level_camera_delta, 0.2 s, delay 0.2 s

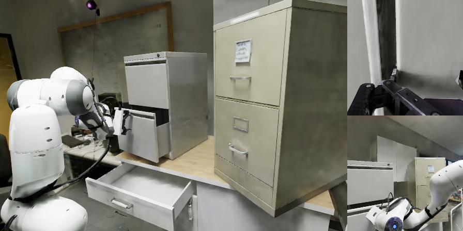R -276 321 1161, 61 27 75, -18 96 -20, 88. Camera 589, -1 24 97, 100 5 0

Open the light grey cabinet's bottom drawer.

R454533447494500503499
